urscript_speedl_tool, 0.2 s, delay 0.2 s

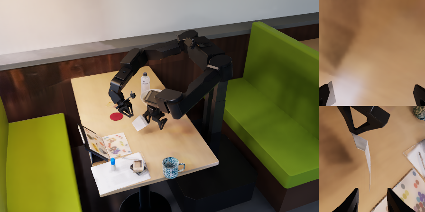R -176 1100 1507, 59 66 -47, -30 -37 -88, 32. L -27 1137 1456, 0 100 0, 77 0 -64, 99. Camera 1225, 0 56 83, 100 0 0

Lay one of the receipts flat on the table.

speedl(in_tool([0.003, 0.003, 0.064, -0.02, -0.01, -0.04]), a=5) # right
rq_move(175) # right
speedl(in_tool([0.000, 0.000, 0.000, 0.00, 0.00, 0.00]), a=5) # left
rq_move(0) # left
